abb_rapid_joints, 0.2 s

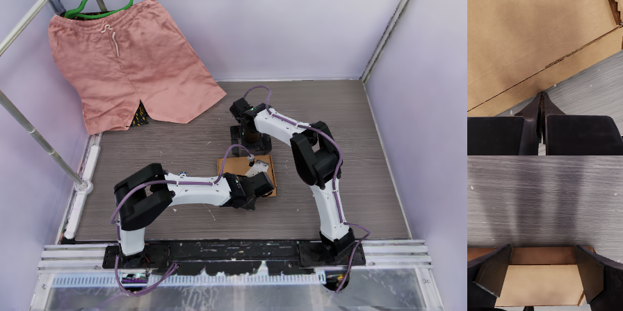R joints 33 125 96 -49 7 29, 365 -67 24, 23 1 -97, 7 -100 1, 85. L joints -68 109 66 -24 -21 -39, 182 -48 21, 46 -21 -86, -43 -90 -1, 0. Camera -170 -9 944, 50 0 -87, -1 -100 -1
T_ROB_R: MoveAbsJ [33.3,125.5,95.9,-48.7,7.4,28.8], vmax, fine, tool0;
T_ROB_R: g_MoveTo 84.5;
T_ROB_L: MoveAbsJ [-68.5,109.1,66.2,-24.1,-21.1,-38.5], vmax, fine, tool0;
T_ROB_L: g_MoveTo 0.0;

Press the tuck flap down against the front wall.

T_ROB_R: MoveAbsJ [33.2,125.9,96.7,-49.5,7.2,28.5], vmax, fine, tool0;
T_ROB_R: g_MoveTo 84.9;
T_ROB_L: MoveAbsJ [-67.0,110.4,68.4,-24.6,-20.5,-36.9], vmax, fine, tool0;
